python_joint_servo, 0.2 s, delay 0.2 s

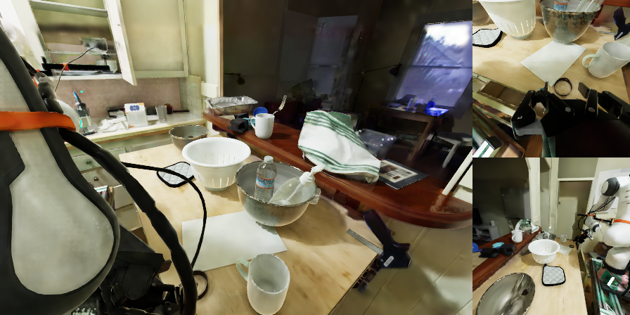R joints -63 14 -8 -140 64 118 28, 292 -331 67, 68 40 -62, 50 -87 0, 77. Camera 282 -588 473, 40 79 -46, 90 -43 3
arm.servo_j([-1.103, 0.243, -0.135, -2.448, 1.120, 2.060, 0.486])
arm.gripper.move(0.077)

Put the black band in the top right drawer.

arm.servo_j([-1.105, 0.277, -0.134, -2.417, 1.125, 2.054, 0.484])
arm.gripper.move(0.076)
